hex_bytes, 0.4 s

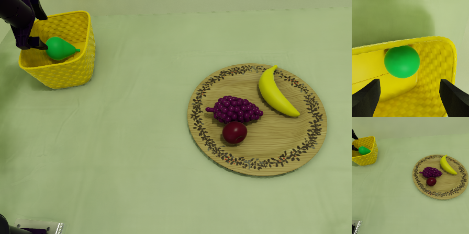R -396 395 552, -2 89 45, -2 -45 89, 76. Camera 511, -10 83 55, 99 11 0

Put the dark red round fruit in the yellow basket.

6086FF5FD8577EF9F23F9
